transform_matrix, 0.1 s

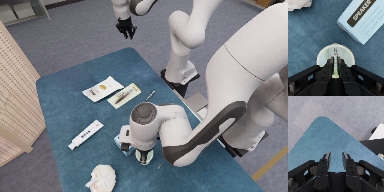R 183 -543 213, -19 -13 -97, -60 80 1, 26. L 456 106 92, -1 0 -100, -61 -79 1, 7. Camera 581 306 795, -32 -53 -79, -86 52 0
right matrix: -0.777 -0.601 -0.187 0.183 -0.586 0.799 -0.135 -0.543 0.231 0.005 -0.973 0.213; gripper: 0.026
left matrix: 0.793 -0.610 -0.009 0.456 -0.610 -0.793 -0.002 0.106 -0.006 0.007 -1.000 0.092; gripper: 0.007

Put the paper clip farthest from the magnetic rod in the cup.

right matrix: -0.776 -0.602 -0.188 0.183 -0.586 0.799 -0.135 -0.543 0.231 0.005 -0.973 0.213
left matrix: 0.793 -0.610 -0.002 0.457 -0.610 -0.793 -0.002 0.106 -0.001 0.003 -1.000 0.088; gripper: 0.021
